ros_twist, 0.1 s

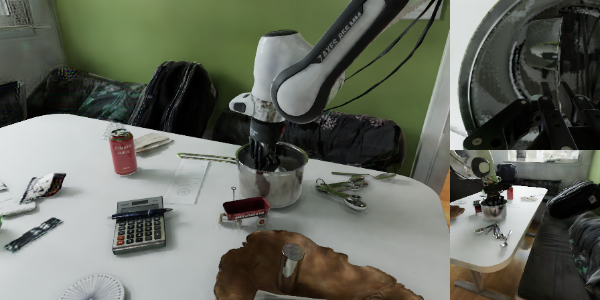R 689 81 44, 13 -5 -99, -91 39 -14, 17. Camera 229 581 424, 70 -58 -42, -64 -77 -1

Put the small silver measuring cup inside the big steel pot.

twist: {linear: {x: -0.009, y: 0.007, z: 0.247}, angular: {x: 0.00, y: 0.00, z: 0.00}}
gripper: {position: 0.017}
